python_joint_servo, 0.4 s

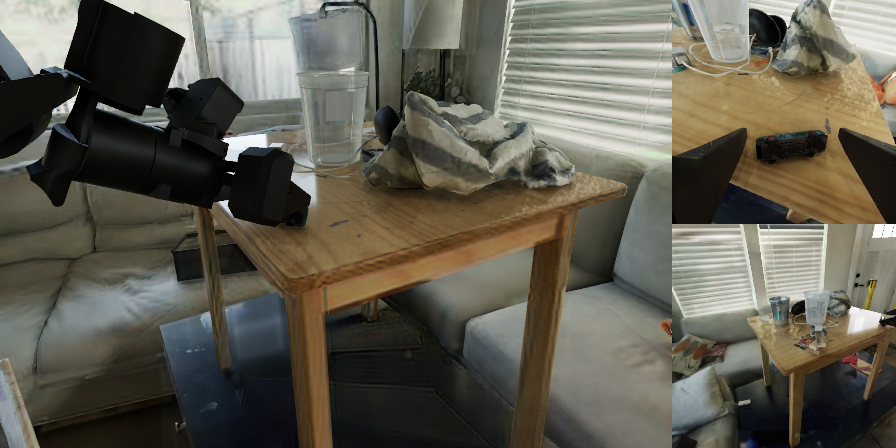R joints -22 97 16 52 -22 -17, 350 -73 33, 90 3 -44, 9 -99 10, 86. Camera 108 -440 182, 62 68 -39, 74 -68 -1
arm.servo_j([-0.384, 1.686, 0.284, 0.913, -0.379, -0.304])
arm.gripper.move(0.086)

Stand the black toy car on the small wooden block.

arm.servo_j([-0.389, 1.614, 0.283, 0.843, -0.386, -0.306])
